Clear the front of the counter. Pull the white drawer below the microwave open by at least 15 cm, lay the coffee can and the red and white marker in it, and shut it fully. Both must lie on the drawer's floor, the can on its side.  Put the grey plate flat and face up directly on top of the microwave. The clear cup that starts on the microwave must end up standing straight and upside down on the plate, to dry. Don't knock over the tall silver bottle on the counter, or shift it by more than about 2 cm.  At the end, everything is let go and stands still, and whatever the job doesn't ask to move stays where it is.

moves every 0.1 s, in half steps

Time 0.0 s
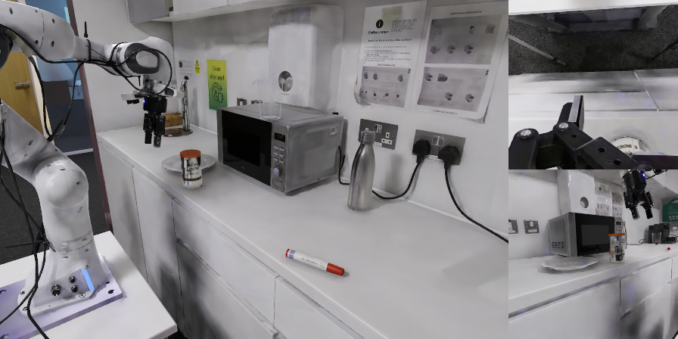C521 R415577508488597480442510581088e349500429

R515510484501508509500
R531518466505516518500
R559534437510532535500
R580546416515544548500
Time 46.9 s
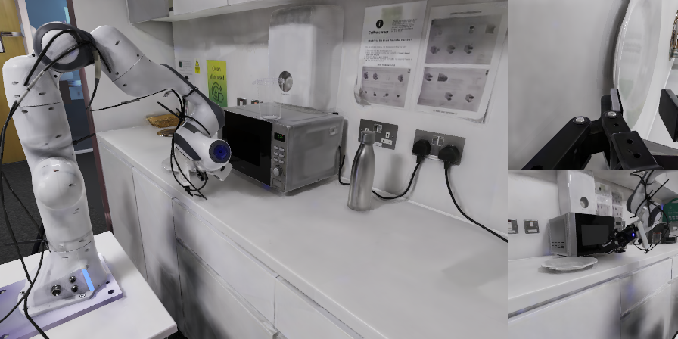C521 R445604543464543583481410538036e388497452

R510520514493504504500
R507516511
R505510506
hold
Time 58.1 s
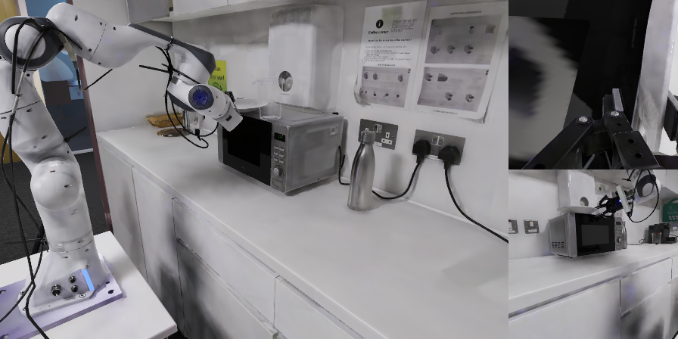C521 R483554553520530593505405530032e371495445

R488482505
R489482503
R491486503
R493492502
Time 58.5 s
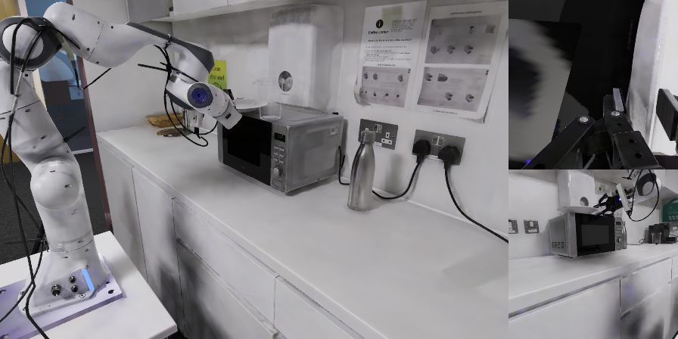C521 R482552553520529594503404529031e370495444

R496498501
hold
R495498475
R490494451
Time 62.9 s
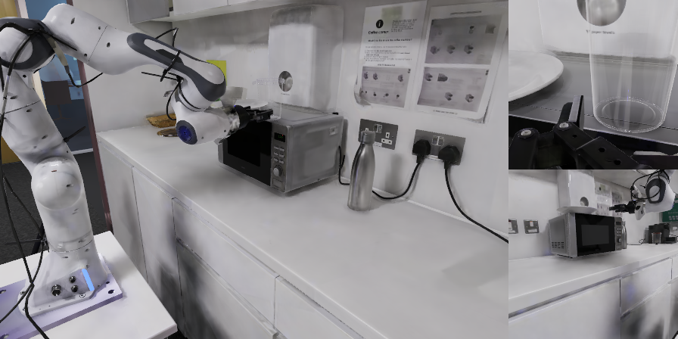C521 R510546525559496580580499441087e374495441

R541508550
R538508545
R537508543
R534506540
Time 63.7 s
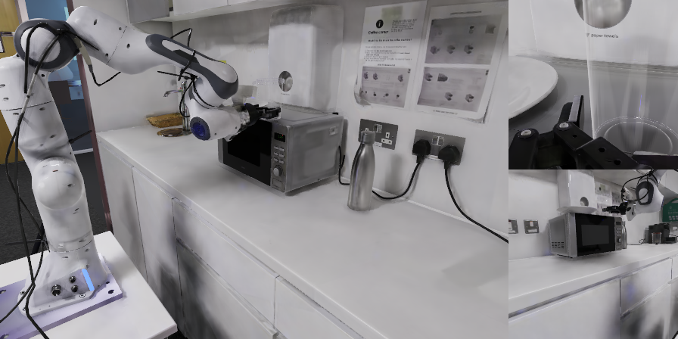C521 R517546535559496581581499441087e382496447

R519506518
R514506510
R510504507
R508504507
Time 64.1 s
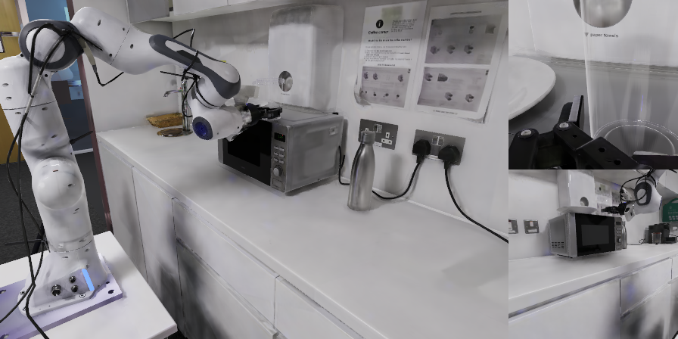C521 R518546536559496581581499441087e383496448

R506504506
R506504506
R505502504
R504502499
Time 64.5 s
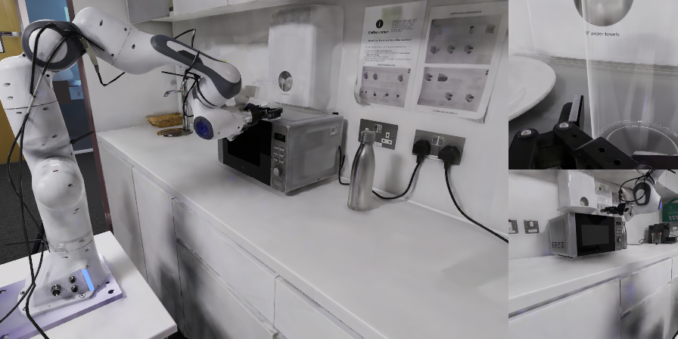C521 R519547537559497581581499441087e384496448

R503500497
R501500496
hold
hold
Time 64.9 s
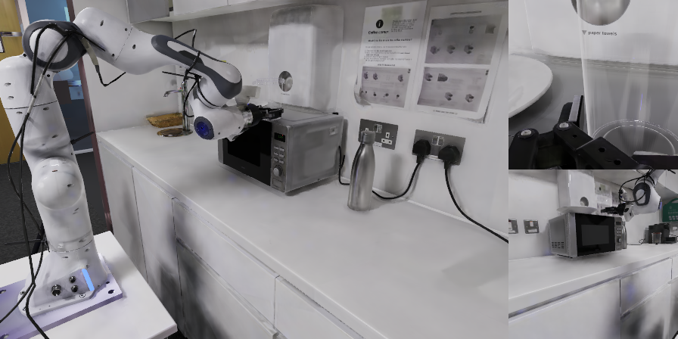C521 R519547537559497580580499441087e384496449

hold
hold
R498498499502500501460
R498498499502500501460
R498498499500500500460
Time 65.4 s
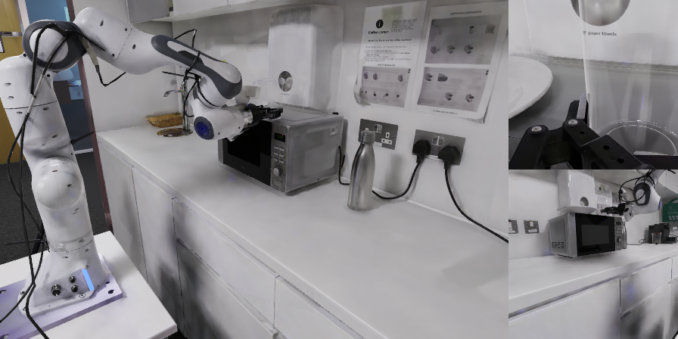C521 R519547537560497580580499440079e384496449

R498498499500500500460
R498498499500500500460
R498498499500500500460
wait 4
R498472499499500498490
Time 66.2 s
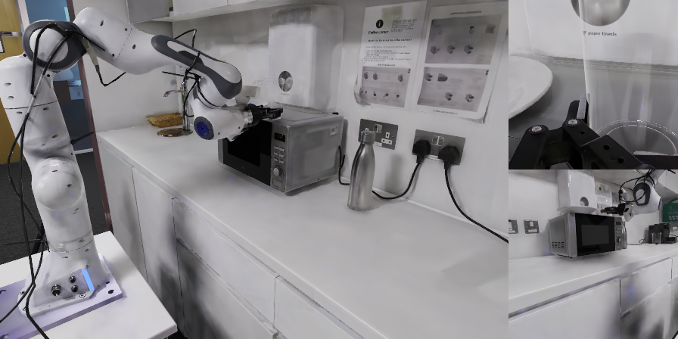C521 R519547537560497580580499440079e384496448

R498446499496500493490
R492424506487498479490
R486414510480496469490
R475424522466492446490
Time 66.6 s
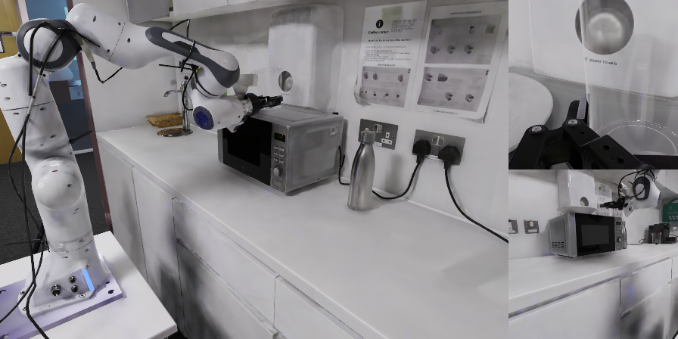C521 R518536538559494581580487441079e382496447

R468438530457490428490
R463448539448488411490
R459450546444486401490
R458448550442484395490
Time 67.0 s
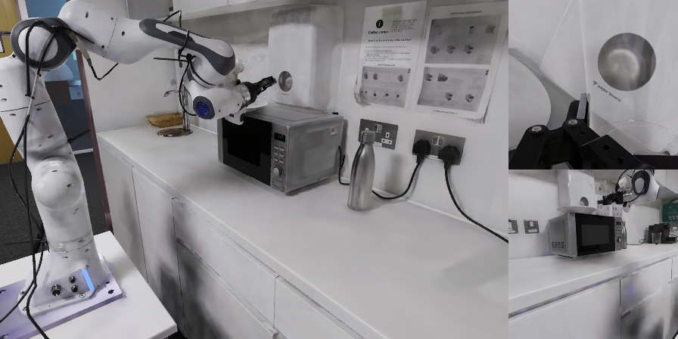C521 R513527544552491585566442453079e379495446

R456446549443482391490
R455448551444482389490
R453452551447482387490
R451458556452484385490
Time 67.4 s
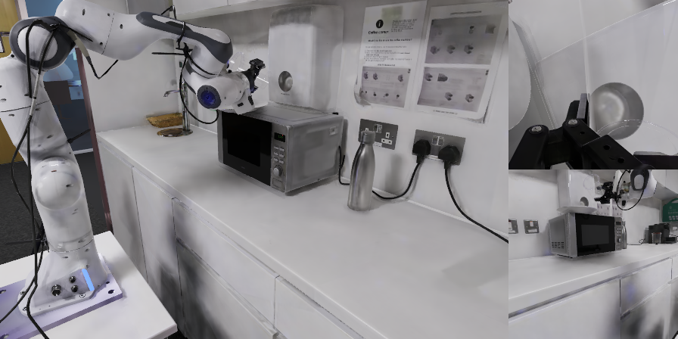C521 R507519551541490591525405479079e378495447

R450466560454484383490
R449476564459484381490
R450482568461482381490
R453490571465482381490
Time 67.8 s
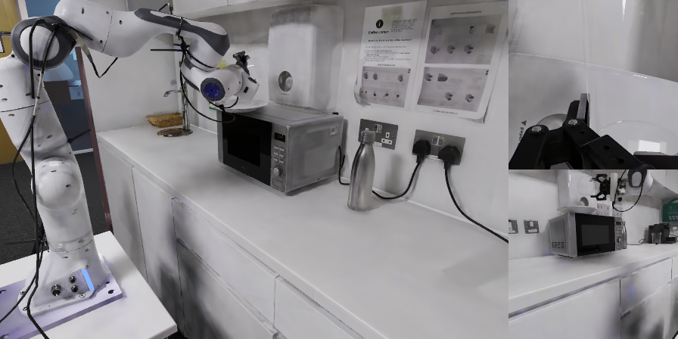C521 R499514560529489595467406499079e378495448

R456496574470480380490
R458500577470480378490
R459504579472480379490
R460504576472480385490
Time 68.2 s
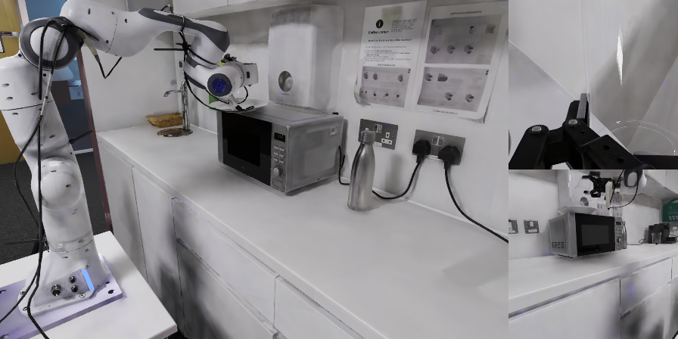C521 R491512571516490598419441507079e380496450

R461502574474480392490
R469508562478482408490
R476516551482484421490
R485542535487488440490
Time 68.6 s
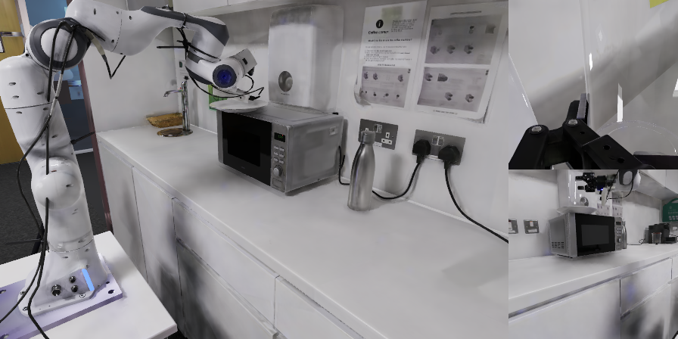C521 R486512579507496600402483506079e383496452

R493564523490490451490
R497570516493492467490
R497568510494492477490
R494556506498492487490
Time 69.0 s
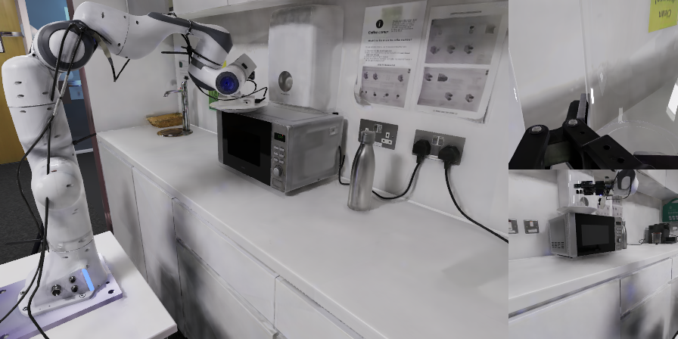C521 R486520581506499600400499506079e385497454

R491546503499492491490
R491530501500494494490
R492520500501494496490
R492510500503494497490
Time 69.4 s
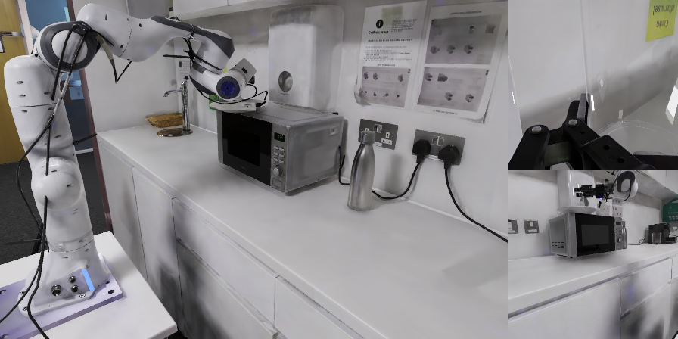C521 R486524581505500600400501505079e386497455

R492508500503494497490
R492508500502494499490
R492508500
R496508499
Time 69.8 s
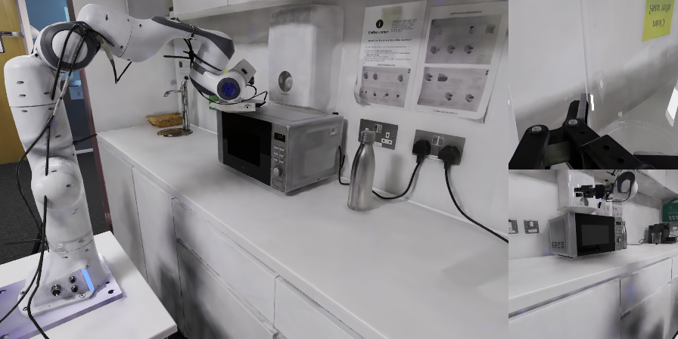C521 R485524581503499600400502503079e386497455

R499506498
hold
hold
hold
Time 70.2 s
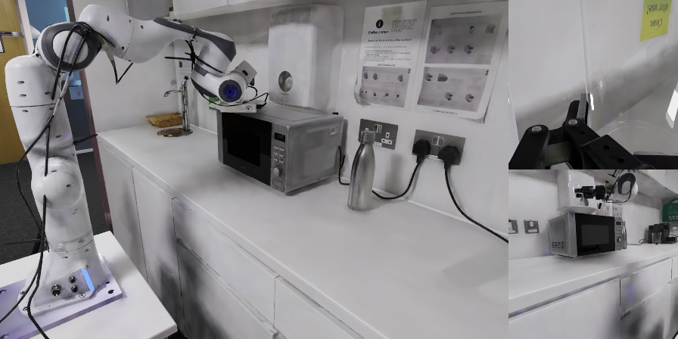C521 R485525581502498600400502502079e387497455

hold
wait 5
R502504501
R502510501
R502516501
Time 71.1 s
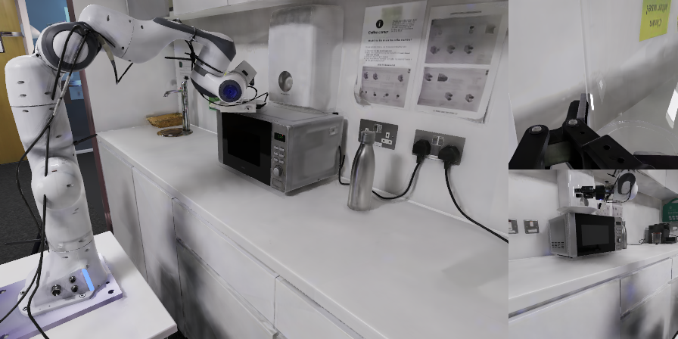C521 R485525581502498600400502502079e387497455

R502520501
R502518501
R500512500
R500506500501500498514
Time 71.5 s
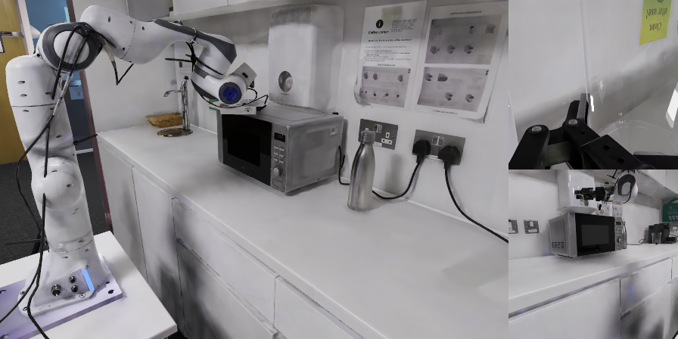C521 R485527581502499600400502502079e387497455

R500504500501500498509
R500502500500500500509
hold
hold
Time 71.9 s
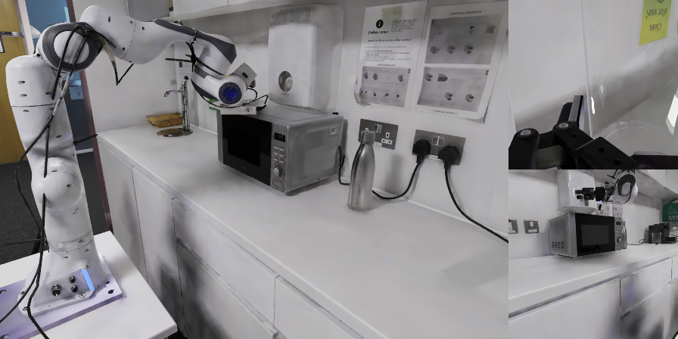C521 R485528581502499600400502502088e387497455

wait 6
R500498487
R500498473
R498496460
R495492448
R490488436
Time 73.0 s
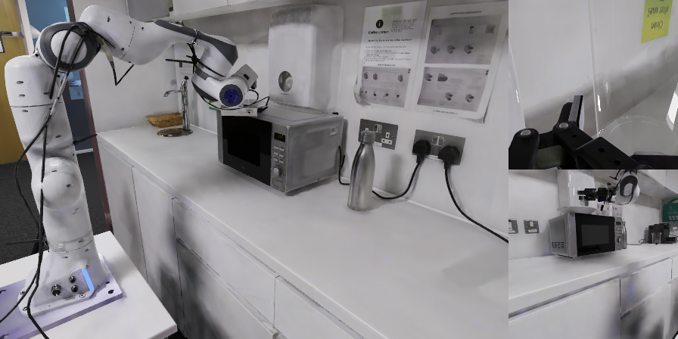C521 R487528577503498600400502503088e387497454

R487486427
R484482407
R481478390
R479470377
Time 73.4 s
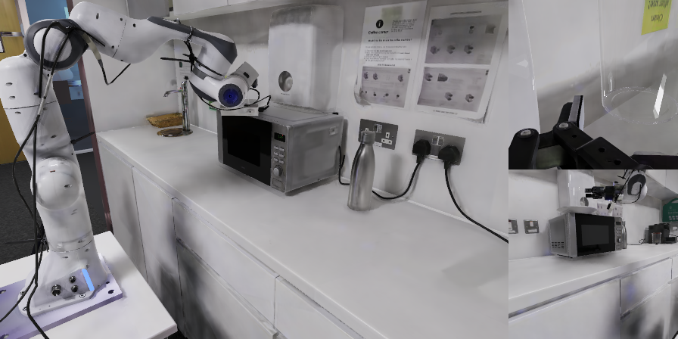C521 R487524565503496600400503503088e382496449

R477464370
R475468390
R475476411495498503500
R477490447495498503500
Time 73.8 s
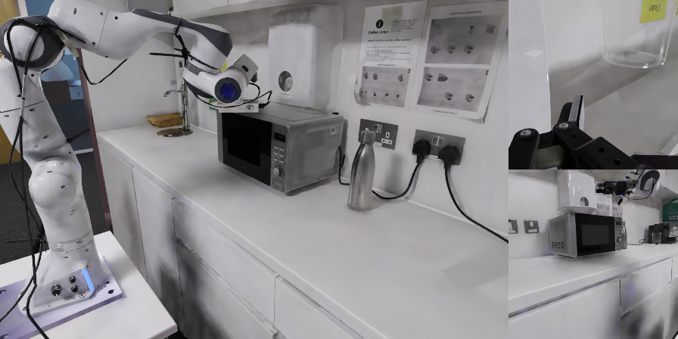C521 R487519550504495600400504504088e376495444

R479500473493498502500
R483506488493498504500
R485508493493496504500
R487506494493498504500
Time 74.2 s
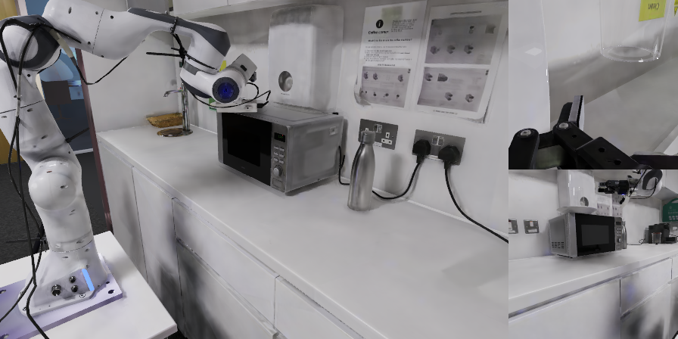C521 R486519548504496600400503504088e374495443

R487506494493498502500
R489502495495498503500
R494500494
R495500496
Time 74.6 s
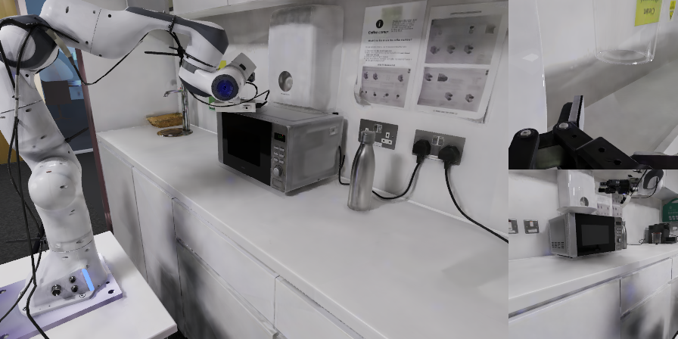C521 R485519547503498600400502503088e373495442

hold
hold
hold
hold
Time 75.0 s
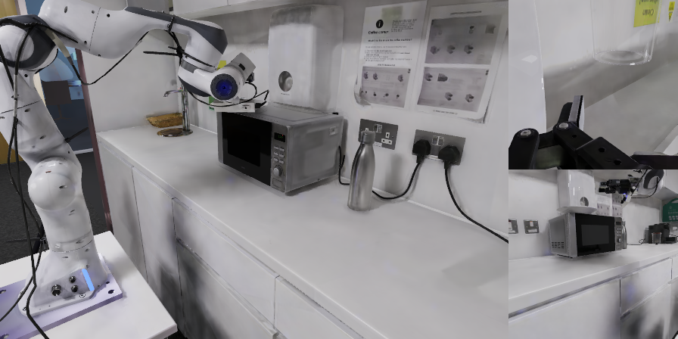C521 R484519547503499600400502503088e373495442

hold
hold
hold
hold
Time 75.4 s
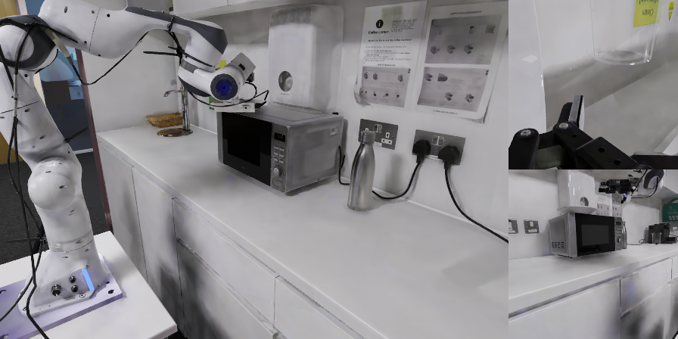C521 R484519547503498600400502503088e373495442

hold
hold
hold
hold
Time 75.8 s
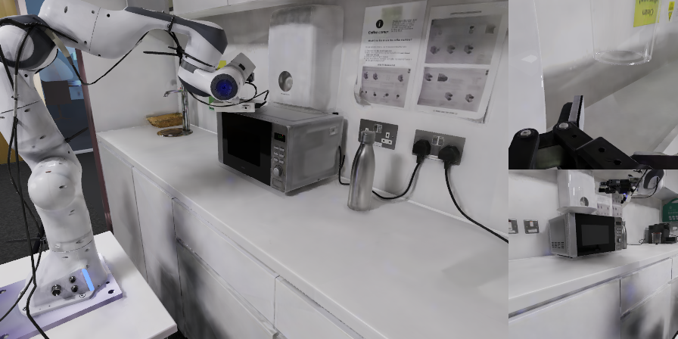C521 R484519547503498600400502503088e373495442

hold
hold
hold
hold
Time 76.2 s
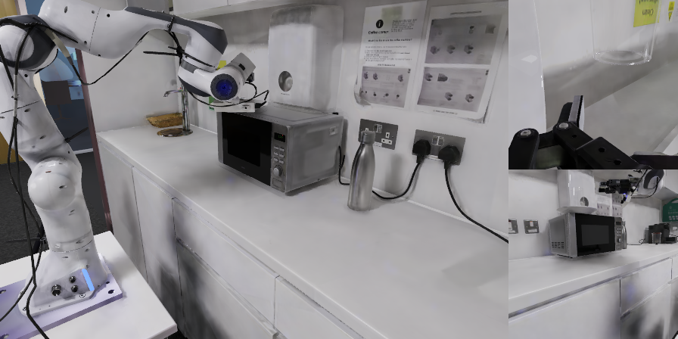C521 R484519547503498600400502503088e373495442

done
